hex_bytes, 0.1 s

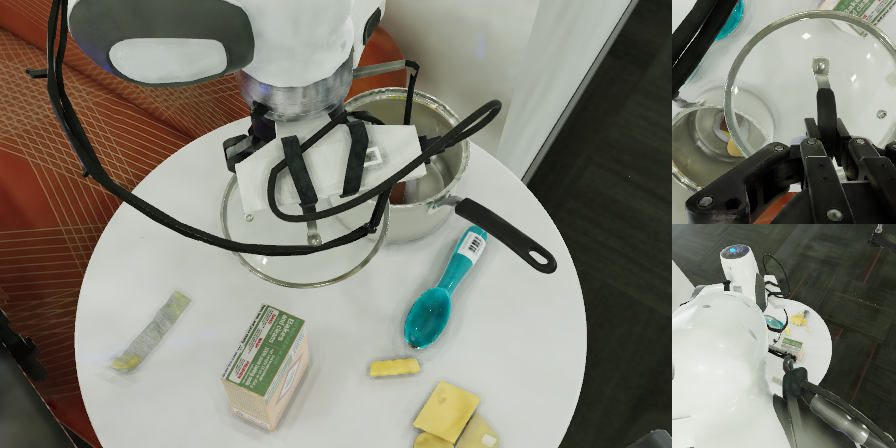R -30 629 419, 1 100 8, -97 3 -24, 15. Camera 875, 0 86 51, 100 0 0

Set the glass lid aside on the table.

76C8588357F380C824FFE
